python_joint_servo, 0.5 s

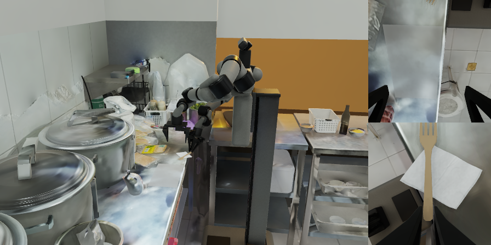R joints -6 56 -59 -135 17 49 1, 261 -13 19, 24 47 -85, 90 -44 1, 13. L joints -54 74 -74 -141 -7 58 -58, 307 196 168, 1 2 -100, -100 -4 -1, 89. Camera 19 1730 833, 15 -93 -34, -99 -16 0
right.servo_j([-0.100, 0.978, -1.037, -2.360, 0.300, 0.860, 0.011])
right.gripper.move(0.013)
left.servo_j([-0.945, 1.287, -1.288, -2.463, -0.119, 1.018, -1.005])
left.gripper.move(0.089)

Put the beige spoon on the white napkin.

right.servo_j([-0.126, 1.018, -1.030, -2.436, 0.352, 0.887, 0.033])
right.gripper.move(0.023)
